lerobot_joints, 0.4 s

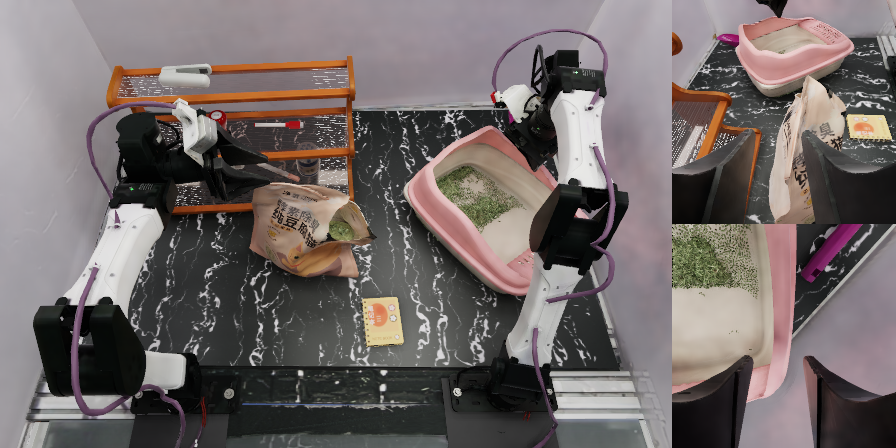R joints -10 125 128 -77 1 -50, 449 -421 173, 28 -9 -95, 61 -75 25, 45. L joints 1 78 62 7 81 13, 320 146 307, 17 -98 -3, -98 -17 -7, 41. Camera -166 10 934, 51 1 -86, 0 -100 -1
{"right_j1.pos": -10.4, "right_j2.pos": 124.7, "right_j3.pos": 127.7, "right_j4.pos": -76.6, "right_j5.pos": 1.2, "right_j6.pos": -50.0, "right_grip.pos": 52, "left_j1.pos": 0.7, "left_j2.pos": 78.4, "left_j3.pos": 62.2, "left_j4.pos": 6.5, "left_j5.pos": 81.0, "left_j6.pos": 13.4, "left_grip.pos": 47}

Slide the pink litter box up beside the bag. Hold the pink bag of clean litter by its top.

{"right_j1.pos": -10.4, "right_j2.pos": 124.8, "right_j3.pos": 127.6, "right_j4.pos": -76.6, "right_j5.pos": 1.2, "right_j6.pos": -50.0, "right_grip.pos": 52, "left_j1.pos": 0.1, "left_j2.pos": 78.8, "left_j3.pos": 61.5, "left_j4.pos": 5.7, "left_j5.pos": 82.5, "left_j6.pos": 14.3, "left_grip.pos": 47}
